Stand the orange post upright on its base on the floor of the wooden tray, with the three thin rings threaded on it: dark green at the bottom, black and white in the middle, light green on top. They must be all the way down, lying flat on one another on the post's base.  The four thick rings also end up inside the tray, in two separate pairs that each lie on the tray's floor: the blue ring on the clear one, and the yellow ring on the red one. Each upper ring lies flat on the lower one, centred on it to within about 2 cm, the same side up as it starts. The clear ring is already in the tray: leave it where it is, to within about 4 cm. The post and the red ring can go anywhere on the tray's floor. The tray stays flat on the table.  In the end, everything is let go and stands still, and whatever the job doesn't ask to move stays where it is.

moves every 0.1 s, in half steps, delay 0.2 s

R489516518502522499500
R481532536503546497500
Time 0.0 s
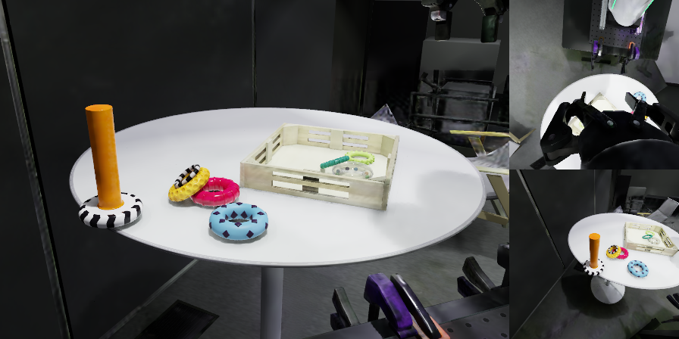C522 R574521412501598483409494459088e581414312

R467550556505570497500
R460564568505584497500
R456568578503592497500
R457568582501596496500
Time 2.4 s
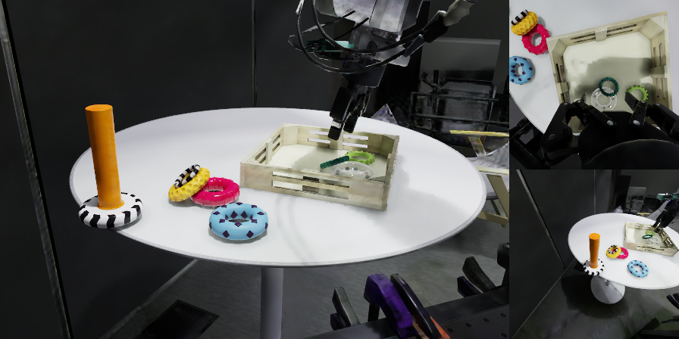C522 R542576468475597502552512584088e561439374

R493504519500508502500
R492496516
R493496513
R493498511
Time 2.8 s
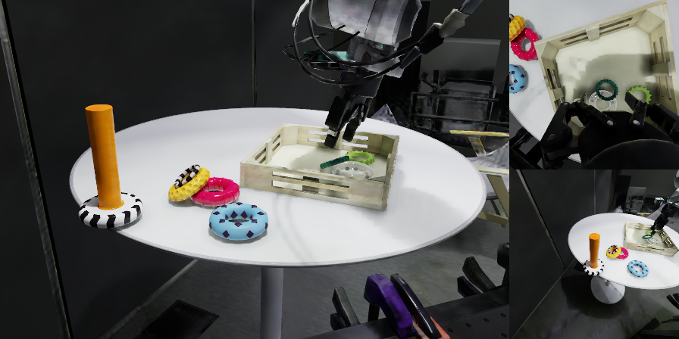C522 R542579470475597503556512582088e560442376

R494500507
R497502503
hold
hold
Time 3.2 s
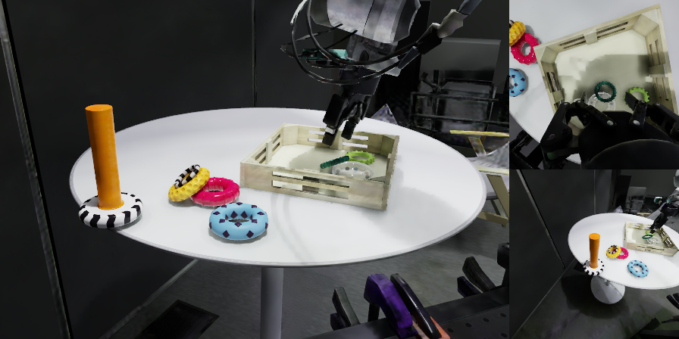C522 R541578472475597504557512581088e560442377

hold
hold
hold
hold
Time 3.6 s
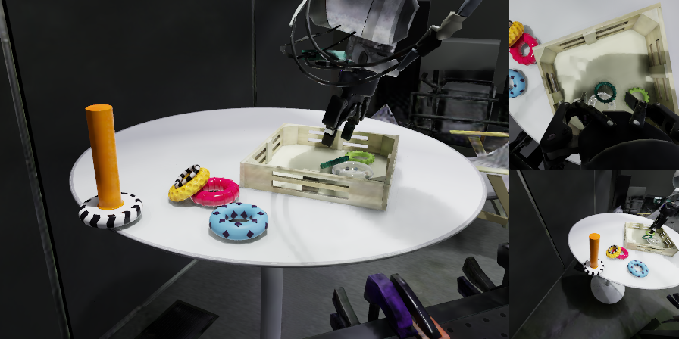C522 R541579471474597503557512581088e559443377

hold
R498512501502498500492
R495528505502498500492
R497526505502498500494
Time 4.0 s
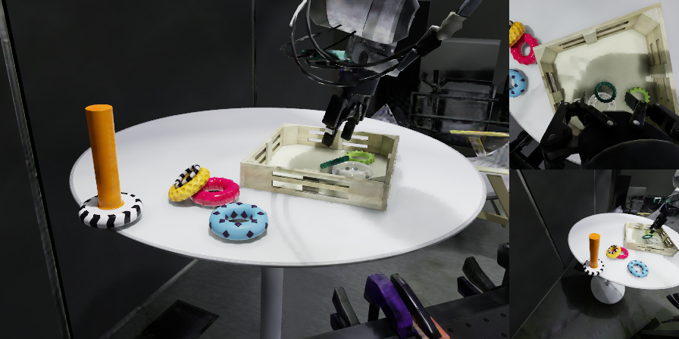C522 R541579471474597503557513581086e559443377

R494534507
R495536511
R493534513506496501500
R495528513506496501500
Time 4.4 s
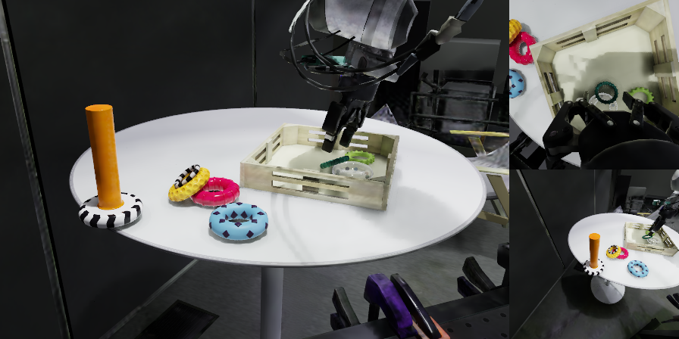C522 R541583471474597501558514580080e559445379

R495524511508496502500
R497522512508496500500
R498522510506496500500
R498522510506498501500
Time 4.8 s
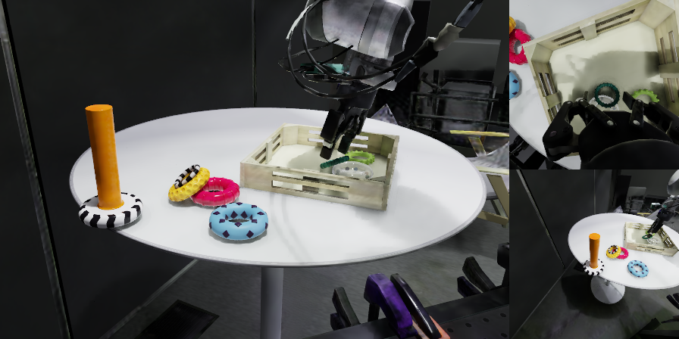C522 R540586471474597502558514580080e558447380

R499524510506498501500
R499518510506496501500
R499514510506496501500
R499508510506496501500
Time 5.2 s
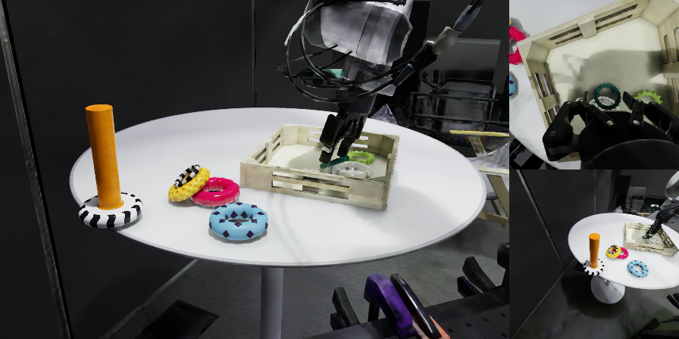C522 R540589471474597502558514580080e558449381

R499504510508496502500
R499502510508496502500
R500502508506498501500
R501504504
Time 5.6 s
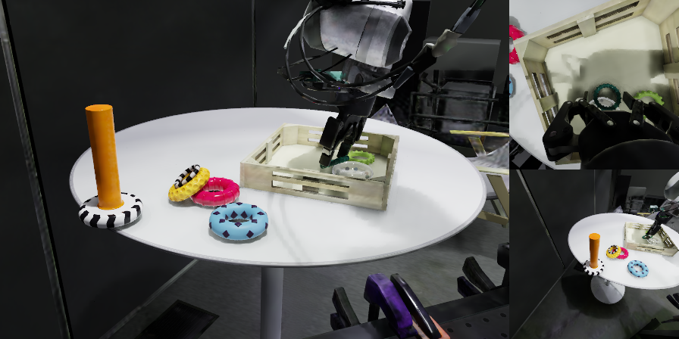C522 R540589472474597502557513581080e558449382

R501504502
hold
hold
hold
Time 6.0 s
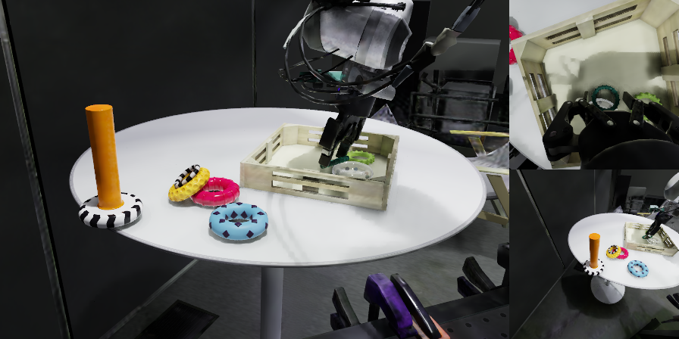C522 R540590473474596504557512581080e558450382

hold
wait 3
R500498498500500500460
R500498498500500500460
R500498498500500500460
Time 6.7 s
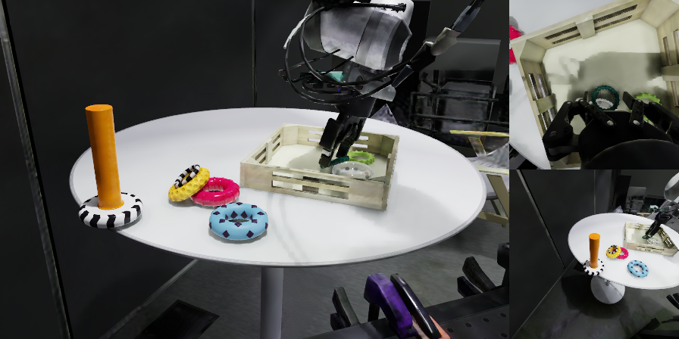C522 R540590473474596504557512581073e559450382

R500498498500500500460
R500498498500500500460
R500498498500500500460
R500498498500500500460
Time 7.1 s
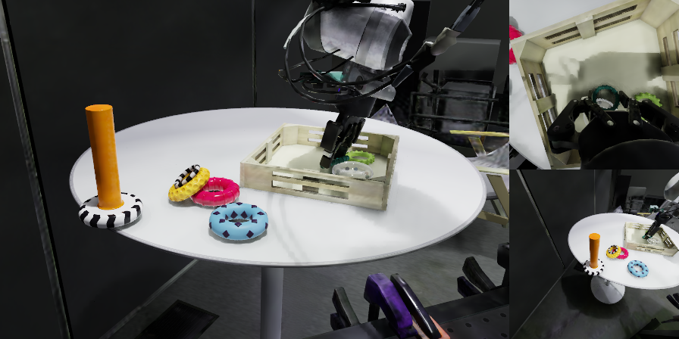C522 R540590473474596504557512581064e559450382

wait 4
R499486498
R499472496
R490460491500496500490
R481454485500492502490
R446444462497482503490
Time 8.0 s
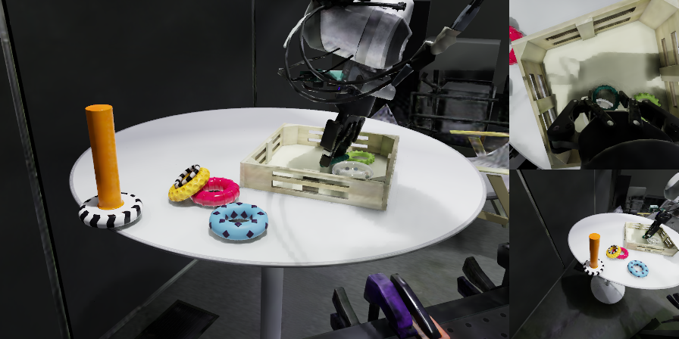C522 R540588473473596505557512581064e559448381

R412438439494470507490
R382428421493460511490
R366422409495456511490
R365420404497454514490
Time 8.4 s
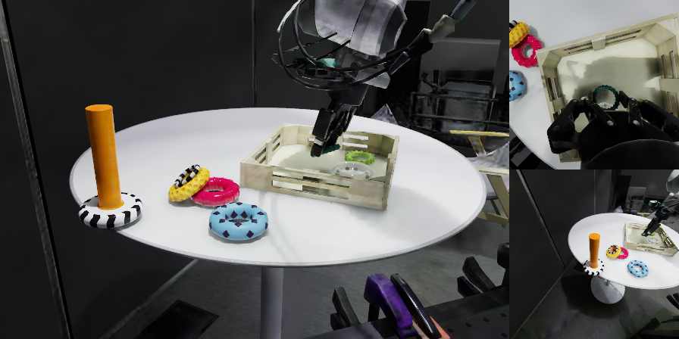C522 R529581469469595502547514587064e558444377

R370418403497452514490
R372420404499452514490
R375420407498452516490
R375422409500454516490
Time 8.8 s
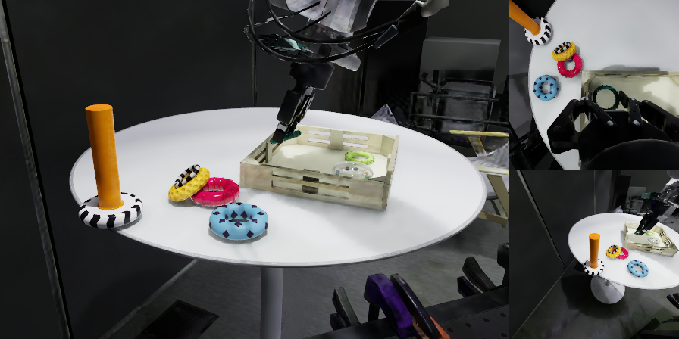C522 R507569458461592494525517595064e556438371

R373422408499454518490
R372422410501456519490
R370422411501456521490
R369422413503458521490
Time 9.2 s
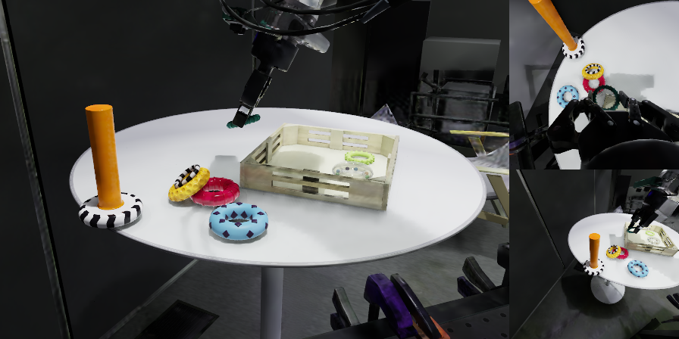C522 R486558445455588486501517599064e554433365

R367424415504458524490
R363428420504458524490
R359432421504460524490
R360440426506460524490
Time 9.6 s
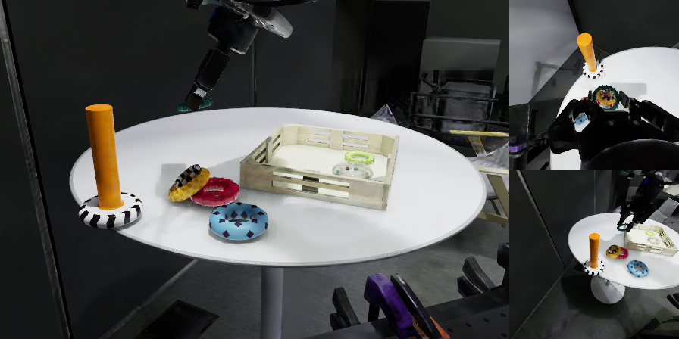C522 R465547432449583478478512597064e552431360

R363446428506462524490
R383468440505468522490
R399486452503474519490
R432516475501482513490
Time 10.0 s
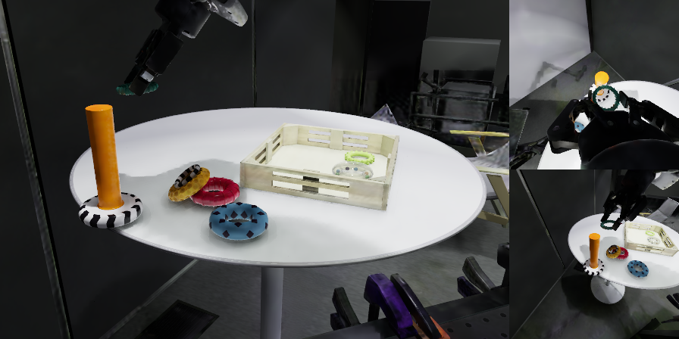C522 R445538420444578472459503591064e549431358

R454540493498488508490
R474538506497494503490
R480530514
R484516515
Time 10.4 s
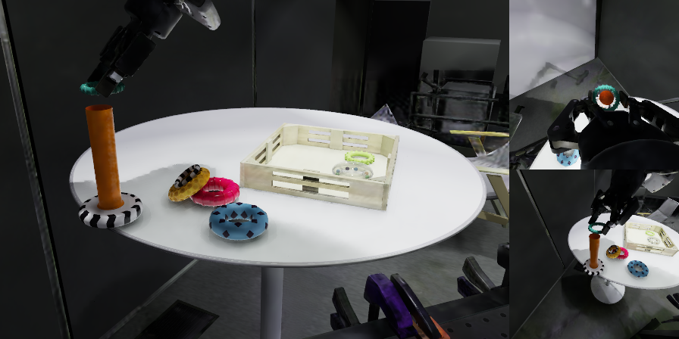C522 R438540415442575468452501587064e547432359

R484506515
R486504513
R487504511
R490506508
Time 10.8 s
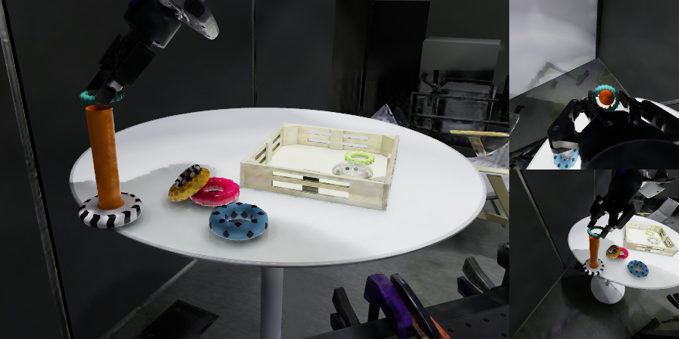C522 R438541416442575468451500587064e546434361

R493506504
R496504501
hold
hold
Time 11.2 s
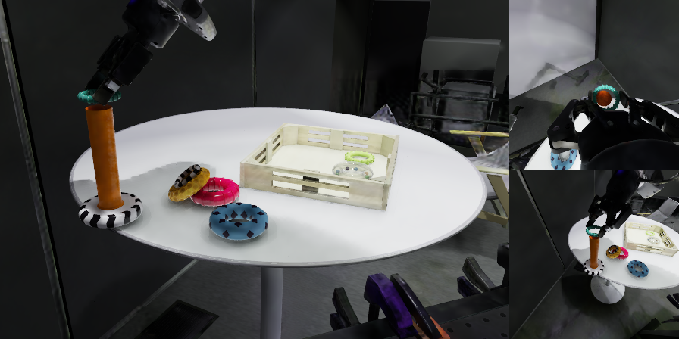C522 R436542417442574467451500587064e545435362

hold
R504498499
R504498499
R505498497
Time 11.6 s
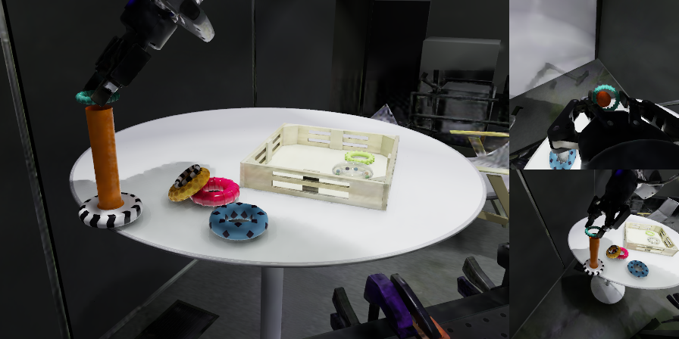C522 R436542417442574467451500587064e545435362

R503498497
R503498497
R503498497
R502498499
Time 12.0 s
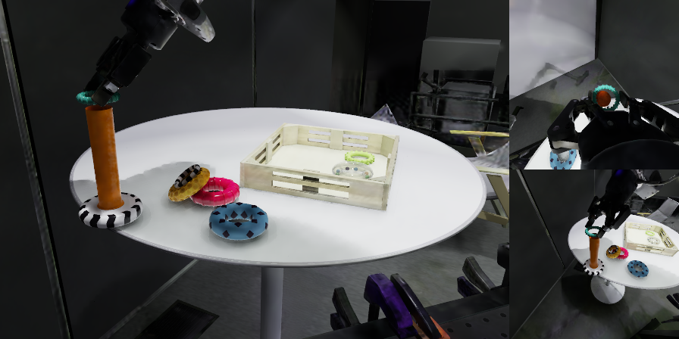C522 R436542417442574467452501588064e545435362

R502498499
R502498499
R501502496
R500506492
R500514492
R500522494
R501530496
R500538500
R497556503
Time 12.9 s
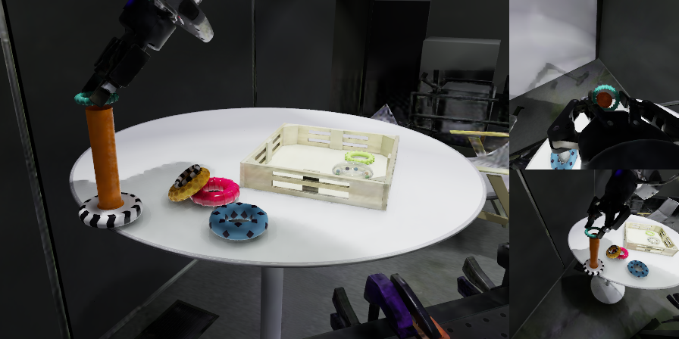C522 R436543416442574466451502587064e544436362

R495572505
R492588508
R489598512505500503490
R489602512505500503490
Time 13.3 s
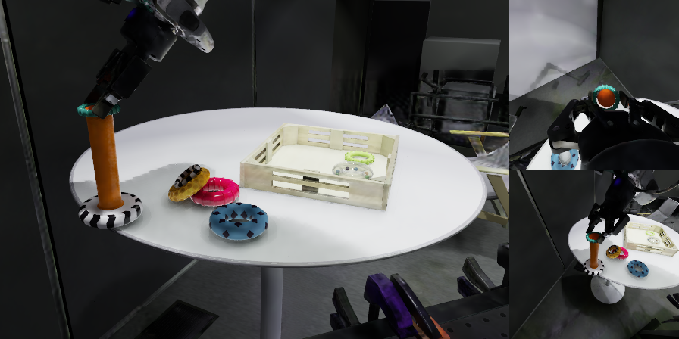C522 R436549415443575466452504587064e543438364

R486604513505500505490
R486602515505500505490
R484600515505500505490
R484574515505502505490
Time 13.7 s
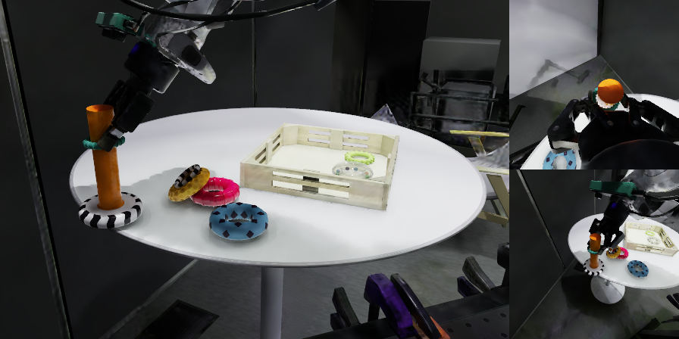C522 R437563415444575465451504587064e540444368

R484568515505502505490
R484562513506500508490
R484560513507500506490
R487548511505500505490
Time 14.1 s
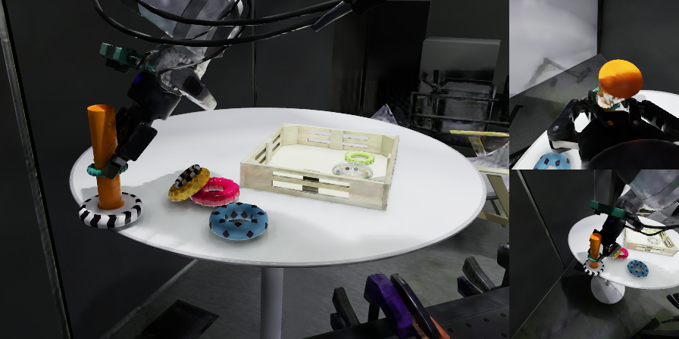C522 R437573415444575466451504587064e538450372

R487544511505502505490
R487540511505502505490
R487538511505502505490
R487534509505500505490
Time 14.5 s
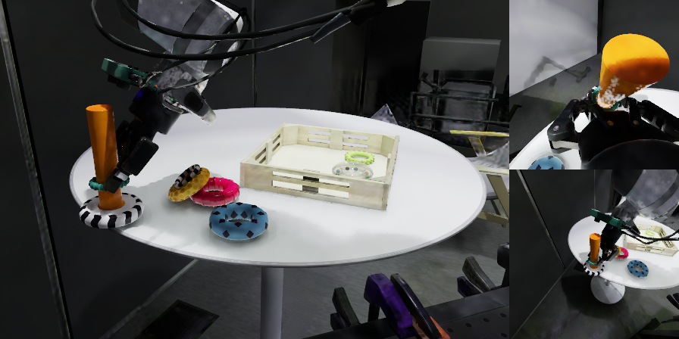C522 R437578415444575466452504587064e537453374

R487532509505500505490
R488532507505500505490
R490532508507502506490
R490532506507502506490
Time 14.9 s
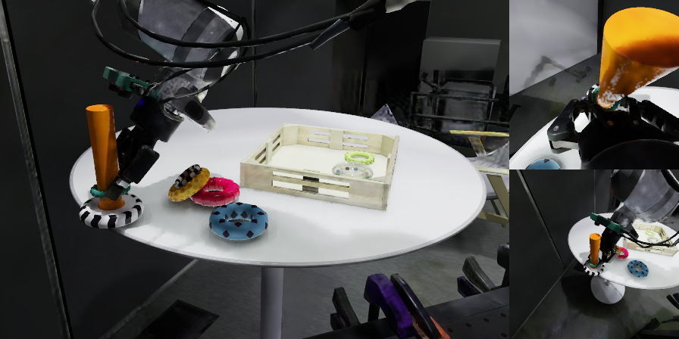C522 R437581415444575465451504587064e536455375

R490526506505502505490
R490520506505500505490
R488514505505500505517
R488512507505500505517
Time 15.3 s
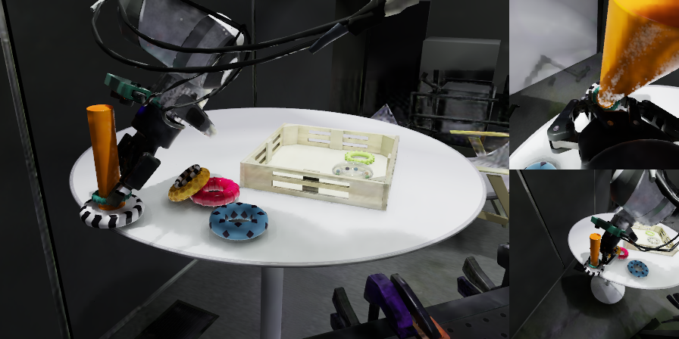C522 R437584415444575466451504587064e536456376

R488512507505502505517
R488512505505502505511
R491512504
R493508502
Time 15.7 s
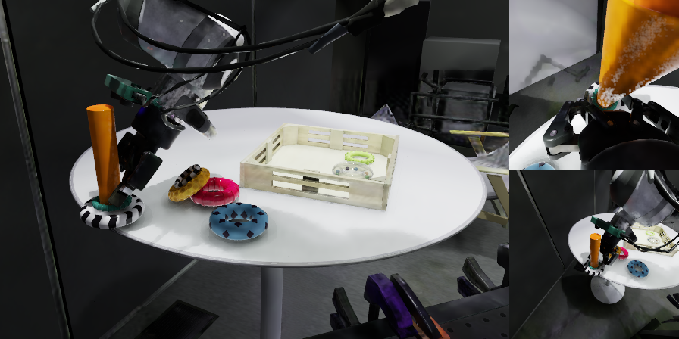C522 R437584416443575467452502587080e535456376

R495504503
R499498504
R501496504
R501496502
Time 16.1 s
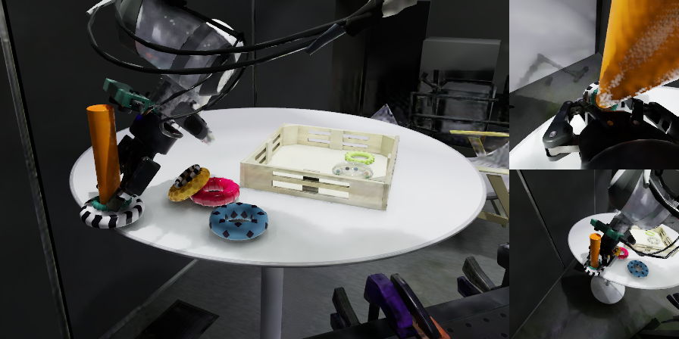C522 R435586416442575468452500588080e535458376

R504496501
R502498499
R503498497
R501500496
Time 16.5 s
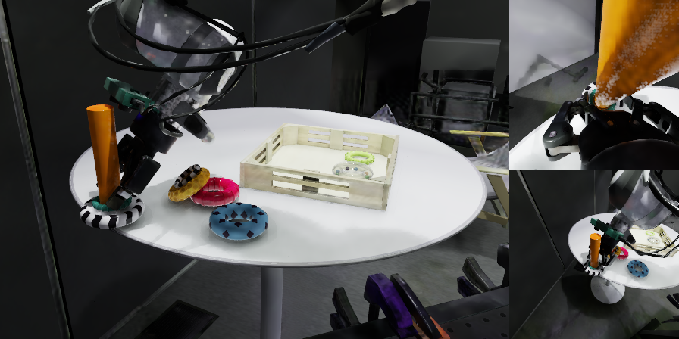C522 R435585417441574468452500588080e535458377

R501500494
R503500497
R503500497
R503500497
R503500497
R503500497
R503500497
R503500497
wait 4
R516480508
R533460517
R552444530500500492500
R569432538500502484500
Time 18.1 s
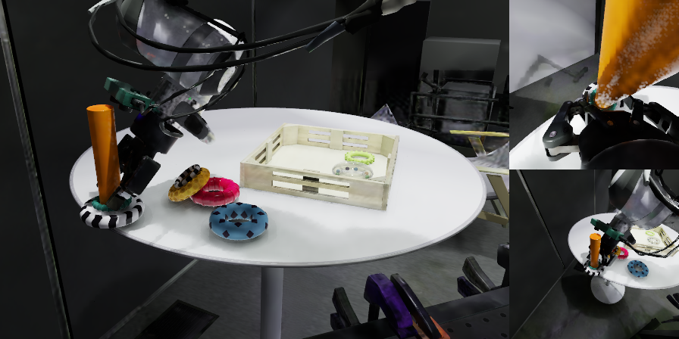C522 R436585417441574468453500588080e536456376

R590436552502508457500
R604442561504514435500
R609450567508520419494
R604452570514524413494
